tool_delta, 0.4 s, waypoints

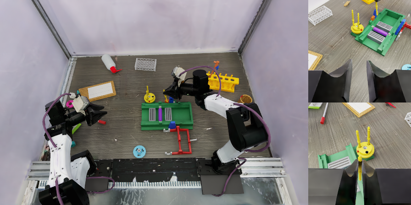R 33 788 514, -92 24 32, 35 9 93, 6. L -258 747 394, 80 18 58, 59 0 -81, 26. Camera 950, -3 87 50, 100 3 0

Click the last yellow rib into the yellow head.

R522508549507531487494 L500500500500500500501
